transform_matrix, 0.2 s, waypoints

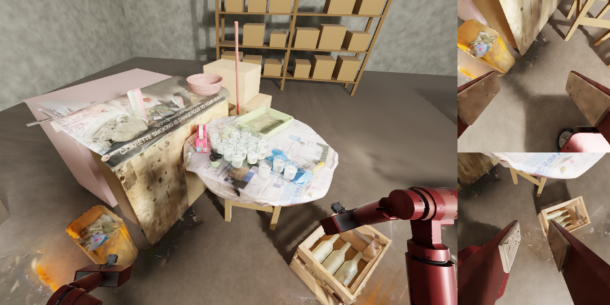R 580 -340 193, 42 2 -91, 26 -96 10, 29. L 545 401 -39, 59 0 -80, -1 -100 -1, 74. Base. Camera 220 -2 762, 79 0 -62, 0 -100 1
right matrix: 0.869 0.263 0.419 0.580 0.282 -0.959 0.017 -0.340 0.406 0.103 -0.908 0.193; gripper: 0.029
left matrix: 0.805 -0.006 0.594 0.545 -0.011 -1.000 0.005 0.401 0.594 -0.011 -0.805 -0.039; gripper: 0.074
base: 0.000 0.000 0.000

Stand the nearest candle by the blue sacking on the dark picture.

left matrix: 0.805 -0.005 0.594 0.546 -0.010 -1.000 0.005 0.401 0.594 -0.010 -0.805 -0.039; gripper: 0.073
base: 0.010 -0.003 0.012
